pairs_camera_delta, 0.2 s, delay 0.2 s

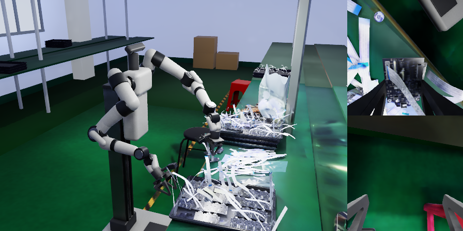R -8 377 1586, 65 74 -13, -32 11 -94, 89. L 206 198 1708, -9 92 37, -48 -37 80, 40. Base. Camera 846, 0 -94 -34

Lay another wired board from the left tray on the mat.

R: position x=+0 y=+0 z=+0 rotation rx=-0.1 ry=+0.0 rz=+0.0 grip=-1 | L: position x=-13 y=+29 z=-20 rotation rx=+1.1 ry=+6.0 rz=-0.6 grip=-7 | base forward=+0 left=+0 turn_left=-0.1
